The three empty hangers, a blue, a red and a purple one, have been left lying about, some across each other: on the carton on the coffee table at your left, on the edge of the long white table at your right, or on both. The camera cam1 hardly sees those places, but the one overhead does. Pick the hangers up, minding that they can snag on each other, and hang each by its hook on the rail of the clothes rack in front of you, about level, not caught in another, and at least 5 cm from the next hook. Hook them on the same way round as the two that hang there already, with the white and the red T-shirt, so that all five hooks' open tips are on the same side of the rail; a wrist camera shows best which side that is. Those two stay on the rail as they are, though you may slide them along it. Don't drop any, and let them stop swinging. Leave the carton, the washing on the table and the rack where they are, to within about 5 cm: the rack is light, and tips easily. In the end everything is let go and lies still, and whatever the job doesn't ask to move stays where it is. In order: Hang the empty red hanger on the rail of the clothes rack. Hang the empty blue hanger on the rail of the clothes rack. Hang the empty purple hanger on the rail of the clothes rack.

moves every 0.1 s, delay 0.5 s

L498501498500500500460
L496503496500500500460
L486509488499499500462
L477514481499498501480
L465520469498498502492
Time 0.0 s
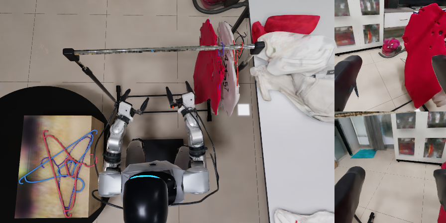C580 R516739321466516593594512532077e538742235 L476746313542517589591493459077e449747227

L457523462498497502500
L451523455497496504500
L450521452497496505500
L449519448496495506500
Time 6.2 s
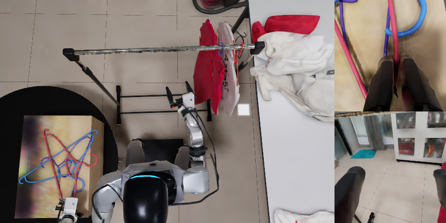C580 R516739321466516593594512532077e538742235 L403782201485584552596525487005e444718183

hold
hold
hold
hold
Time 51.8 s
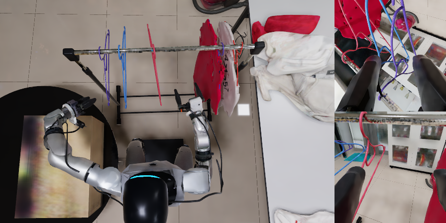C580 R525735318468510594595502532077e543741230 L427748308565548559427559533033e418698249

done
